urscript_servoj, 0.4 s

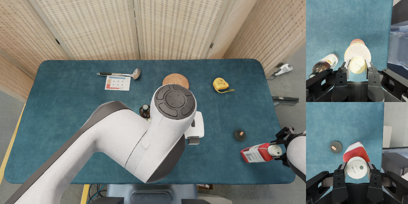R joints -13 -30 -21 -155 -10 125 21, 305 -447 236, 1 4 -100, -100 1 -1, 37. L joints -12 -19 -28 -139 -11 122 11, 338 -43 278, 1 -1 -100, -100 -2 -1, 28. Camera 225 -6 852, 39 2 -92, 2 -100 -1
servoj([-0.2348, -0.5278, -0.3583, -2.7020, -0.1803, 2.1812, 0.3583]) # right
rq_move(143) # right
servoj([-0.2027, -0.3398, -0.4884, -2.4246, -0.1868, 2.1315, 0.1969]) # left
rq_move(172) # left

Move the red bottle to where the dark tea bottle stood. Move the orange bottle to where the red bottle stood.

servoj([-0.2422, -0.5228, -0.3523, -2.6860, -0.2155, 2.1763, 0.3696]) # right
rq_move(254) # right
servoj([-0.2278, 0.0639, -0.6273, -2.0486, 0.0414, 2.0985, -0.1171]) # left
rq_move(255) # left
